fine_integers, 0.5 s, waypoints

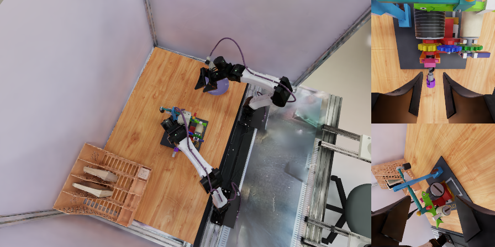R 327 -271 197, 74 31 -59, -48 -37 -79, 83. L 344 21 169, 0 -49 -87, -100 -2 2, 33. Camera 214 303 1349, 10 -28 -95, -94 -34 0
32712,-27116,19745,-20146,11255,-7258,8338,34437,2054,16944,19575,-19022,4973,3263

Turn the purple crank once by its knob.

32718,-27119,19747,-20126,11260,-7250,8404,34638,1976,17499,19498,-19041,5263,3141
